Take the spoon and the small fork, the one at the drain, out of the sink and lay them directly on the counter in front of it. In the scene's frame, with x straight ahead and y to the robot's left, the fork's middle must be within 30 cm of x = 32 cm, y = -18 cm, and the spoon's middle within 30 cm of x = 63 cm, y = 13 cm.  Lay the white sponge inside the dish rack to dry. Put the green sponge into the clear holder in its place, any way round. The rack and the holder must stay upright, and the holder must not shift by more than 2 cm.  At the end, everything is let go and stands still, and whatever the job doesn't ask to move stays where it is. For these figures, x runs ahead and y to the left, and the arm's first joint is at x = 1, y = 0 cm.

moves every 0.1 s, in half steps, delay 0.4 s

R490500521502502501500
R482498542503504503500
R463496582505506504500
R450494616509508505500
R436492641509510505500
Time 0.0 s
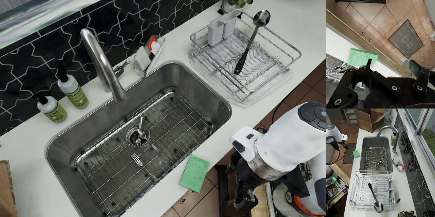C562 R543659266478595479490477403088e676587262

R430492654512510505500
R425494660512510505500
R424494661513510503500
R424496661513510503500
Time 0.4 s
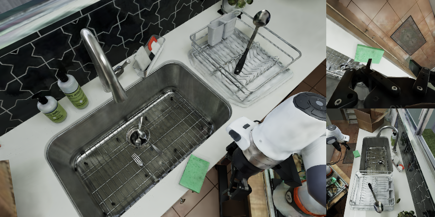C562 R539659275475595482487478403088e673584262

R424496664513510503500
R424496664513510503500
R425494666514510502500
R425494666514510502500
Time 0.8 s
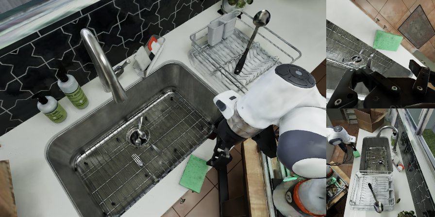C562 R529658298470594488480481404088e660577264

R424494664513510503500
R422494663513510503500
R419494660512510505500
R418494659512510505500
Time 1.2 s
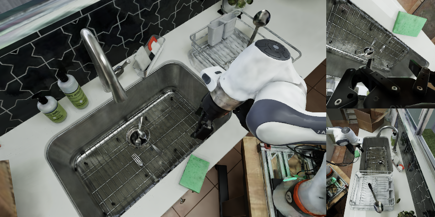C562 R520657317467594494475485404088e647573267

R416494658512510505500
R415494659512510505500
R415494659513510506500
R415492662513510506500
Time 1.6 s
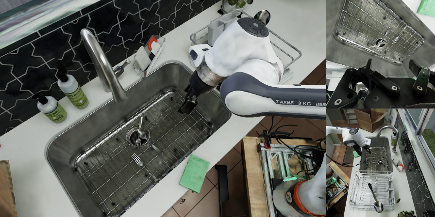C562 R510656342464593502468490406088e629571272

R418494665515510505500
R418494667515510505500
R418494667513508503500
R418498665512508505500
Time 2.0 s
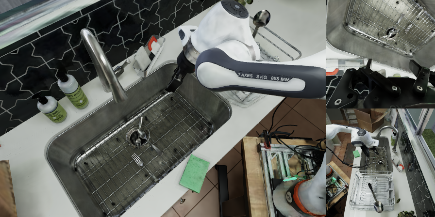C562 R502655360461592507463492407088e613573276

R416500660510508504500
R415512644509506502500
R412524625507504501500
R414536600
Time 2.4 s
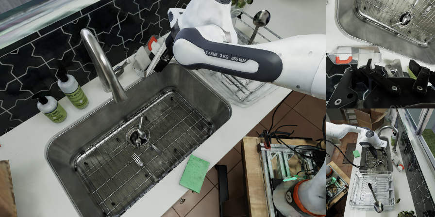C562 R491654385458589517456496410088e594581283

R417544584
R425546565502500501500
R432544554
R443536541
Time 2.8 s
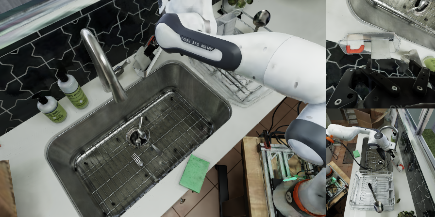C562 R481656403458588522452500412088e580592292

R451528529
R466514521
R478504513
R486496507
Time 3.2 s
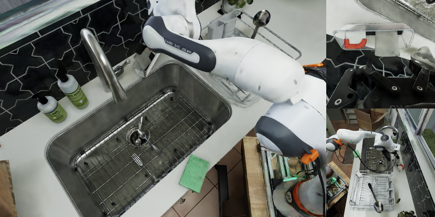C562 R473663410458588524453501412088e573602299

R492494503
R493494502
R494496500
R496498502
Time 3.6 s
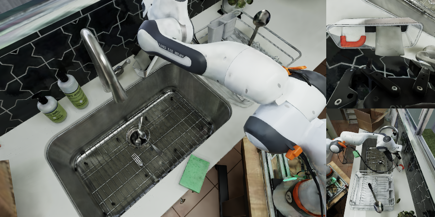C562 R469667413458588524453502412088e570609303

hold
hold
hold
hold
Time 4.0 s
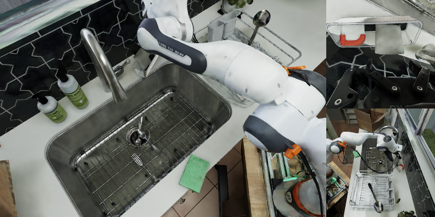C562 R468666413458588523453501412088e570609304

hold
hold
hold
R486514504
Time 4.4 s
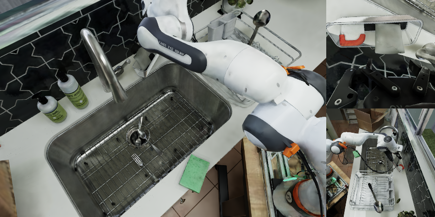C562 R468666413457588523452500412088e570610305

R471528509498500499500
R471542509
R477550512500500497500
R492548509
R502538504
R504524501
R507514501
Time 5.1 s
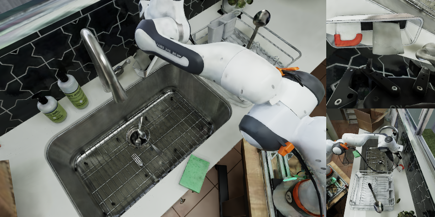C562 R465670413458588522453499412088e569614306

R508514499
R511516496
R514518493
R512512492
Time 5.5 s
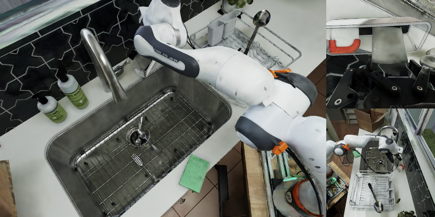C562 R465676414459589521452499412088e568617307

R511506491
R509498489
R508492488
R512492486
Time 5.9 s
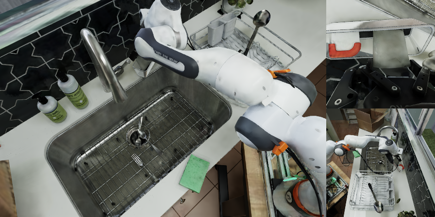C562 R466679414459589521451499413088e568617307

R516502488498498499460
R518512492498500496460
R518520494498500496460
R517524496498500496460
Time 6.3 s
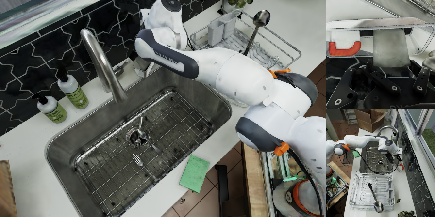C562 R465677414458588523452500412088e568616306

R517526496498500496460
R517526496498500496460
R514522496498500496460
R510514495500500497466
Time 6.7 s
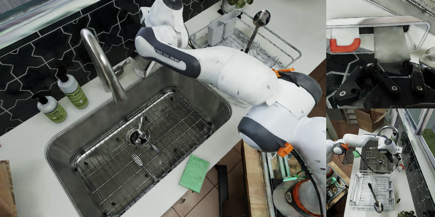C562 R465675413457587523452500412059e568614305

R505508497498500499477
R503506497498500499487
R501506498
R501506498
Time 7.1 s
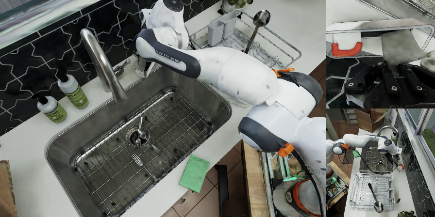C562 R467677413458588522452500412019e568613305

R501506498
R501504498
R500504500
R500504500
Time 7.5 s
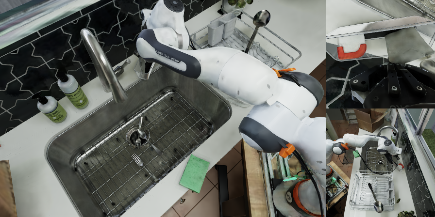C562 R467677413458588522452500412001e569613305

R500504500
R500504500
R500504500
R500504500
R500504500
R500504500
R500504500
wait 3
R500480500
R499456502
R507436492500504500500
R515418489503508500500
R535426472503516500500
R555444452503522500500
R559462448502524501500
R559474435503532503514
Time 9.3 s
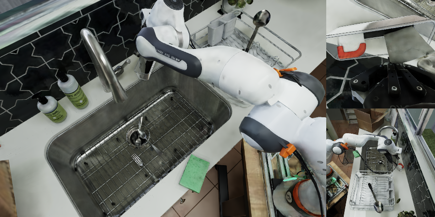C562 R467675411459589521453499412000e569611304

R559478429503538503500
R549480437503536503500
R538478438503536505500
R530478447503536505500
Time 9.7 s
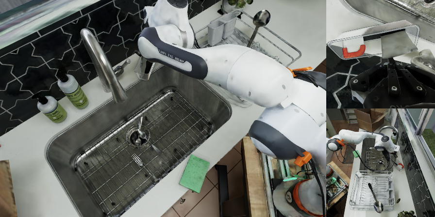C562 R473670405462589524446500416003e572602296

R524476457505536507500
R516474472505528507500
R510470479506526508500
R506468487506524508500
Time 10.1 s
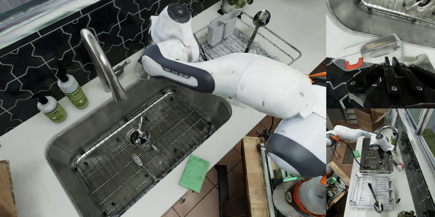C562 R478671396467590529435500424015e574595287

R505468491508522507500
R501466490508520507500
R498466493508520507500
R497466492506520508500
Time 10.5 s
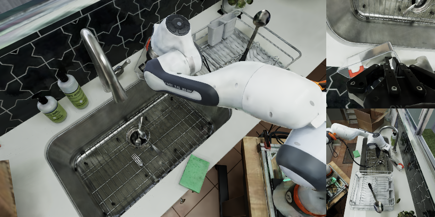C562 R480673389471590532426500432015e575591281

R495464493508518509500
R496464499508514509500
R493462505508510509500
R494462510506508508500
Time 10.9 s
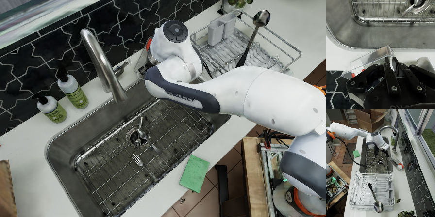C562 R482673386475590534421501439015e576590278

R492460512506506508500
R492460512506506508500
R492462512508506507500
R492466509505504507500
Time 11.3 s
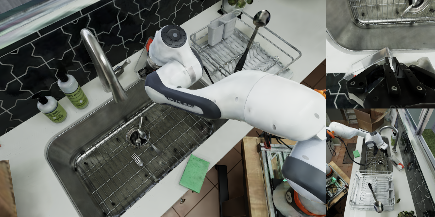C562 R482674384476590536418501442015e576590276

R493476505505502504500
R495488503
R497498503
R499504502
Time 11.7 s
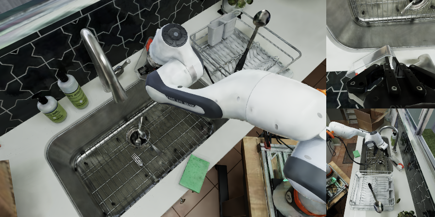C562 R482670385475589538417500444015e576589275

R499506502
R500506503
R500504503
R500504503
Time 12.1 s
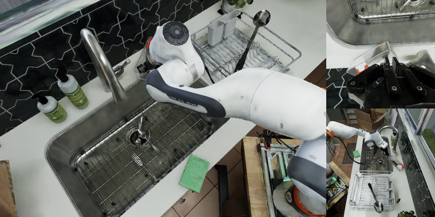C562 R481668385474588539417500445015e577588275

R497502503
R497502503
R497502503
hold
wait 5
